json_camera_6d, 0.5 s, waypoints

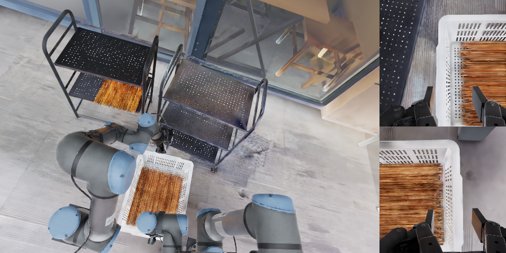R -165 512 1056, 0 51 86, -17 85 -50, 48. L -147 129 1271, 20 52 83, -16 85 -50, 48. Camera 1496, 20 -47 -86
{"right": {"position": [-0.165, 0.512, 1.056], "rotation": [0.986, 0.142, -0.086, -0.167, 0.850, -0.500], "gripper": 0.048}, "left": {"position": [-0.147, 0.129, 1.271], "rotation": [0.965, 0.032, -0.260, -0.163, 0.851, -0.500], "gripper": 0.048}}

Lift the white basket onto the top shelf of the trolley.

{"right": {"position": [-0.228, 0.597, 1.172], "rotation": [0.986, 0.145, -0.088, -0.170, 0.845, -0.507], "gripper": 0.048}, "left": {"position": [-0.150, 0.193, 1.413], "rotation": [0.965, 0.029, -0.261, -0.162, 0.849, -0.504], "gripper": 0.048}}
